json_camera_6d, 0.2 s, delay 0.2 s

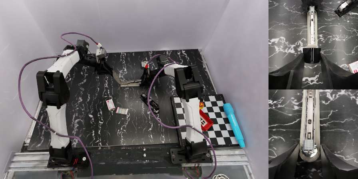R 41 -48 1004, -91 26 32, -3 -82 57, 36. L -144 -114 895, 92 19 34, 3 83 -56, 28. Camera 835, -2 -55 -84
{"right": {"position": [0.041, -0.048, 1.004], "rotation": [-0.408, -0.508, -0.758, -0.033, -0.822, 0.568], "gripper": 0.036}, "left": {"position": [-0.144, -0.114, 0.895], "rotation": [0.387, -0.527, -0.757, 0.030, 0.827, -0.561], "gripper": 0.028}}

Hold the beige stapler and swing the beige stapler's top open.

{"right": {"position": [0.039, -0.047, 1.003], "rotation": [-0.406, -0.505, -0.762, -0.036, -0.824, 0.566], "gripper": 0.000}, "left": {"position": [-0.204, -0.076, 0.943], "rotation": [0.472, -0.515, -0.716, 0.038, 0.823, -0.567], "gripper": 0.017}}
